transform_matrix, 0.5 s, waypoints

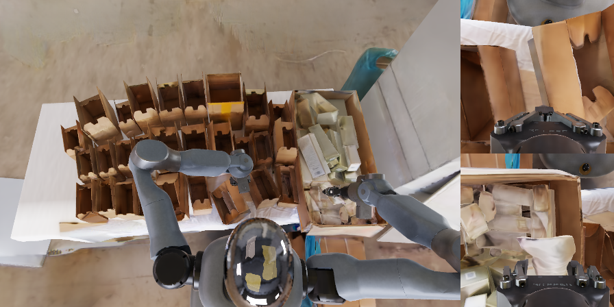R 343 -353 290, 25 16 -95, -8 99 15, 59. L 386 32 149, 3 -3 -100, -25 97 -3, 0. Camera 4 54 1440, 39 3 -92, 7 -100 0
right matrix: -0.965 -0.076 0.251 0.343 -0.034 0.986 0.164 -0.353 -0.260 0.150 -0.954 0.290; gripper: 0.059
left matrix: -0.969 -0.247 0.026 0.386 -0.248 0.968 -0.028 0.032 -0.018 -0.033 -0.999 0.149; gripper: 0.000

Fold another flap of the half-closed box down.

right matrix: -0.968 -0.063 0.242 0.343 0.029 0.933 0.358 -0.262 -0.248 0.354 -0.902 0.294; gripper: 0.052
left matrix: -0.969 -0.247 0.002 0.359 -0.247 0.969 -0.008 0.061 0.000 -0.008 -1.000 0.179
